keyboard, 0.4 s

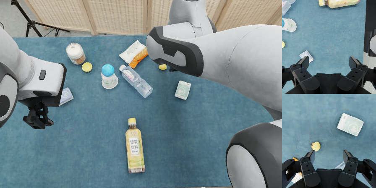R 123 706 427, -1 100 -1, 4 0 -100, 60. L -243 537 182, 2 100 -2, -5 -2 -100, 85. Camera 836, 0 93 38, 100 0 0

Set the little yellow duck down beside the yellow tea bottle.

R> a13 f31 w29 q1
